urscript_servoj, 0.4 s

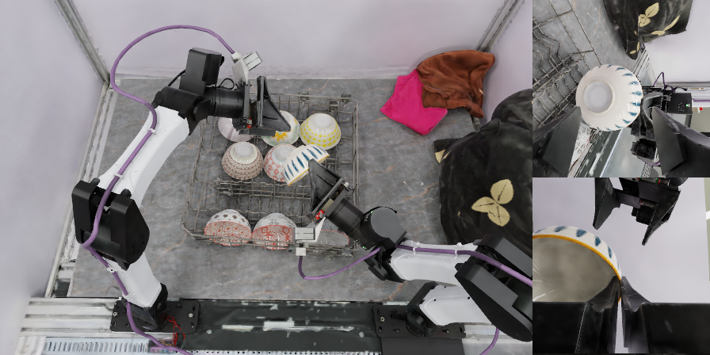R joints 46 77 16 74 -6 -99, 270 -49 263, 59 77 22, -27 -7 96, 4. L joints -20 101 95 -34 53 -27, 350 25 293, 15 -91 -38, -41 -41 81, 73. Camera -143 26 978, 48 2 -88, 2 -100 -2
servoj([0.7978, 1.3459, 0.2788, 1.2940, -0.1033, -1.7298]) # right
rq_move(244) # right
servoj([-0.3537, 1.7662, 1.6513, -0.5910, 0.9308, -0.4777]) # left
rq_move(37) # left

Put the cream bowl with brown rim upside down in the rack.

servoj([0.7771, 1.3312, 0.2508, 1.4195, -0.1783, -1.7397]) # right
rq_move(255) # right
servoj([-0.3704, 1.7792, 1.6420, -0.5605, 0.9963, -0.5305]) # left
rq_move(34) # left
